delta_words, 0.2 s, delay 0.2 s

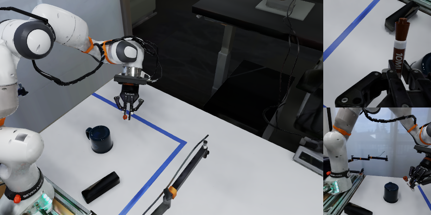R -152 868 835, -11 73 -67, -99 -7 8, 17. Camera 1045, 0 70 72, 100 0 0

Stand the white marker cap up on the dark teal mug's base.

R left 48 up 8 near 4 tipnear 24 tipright 1 close 17
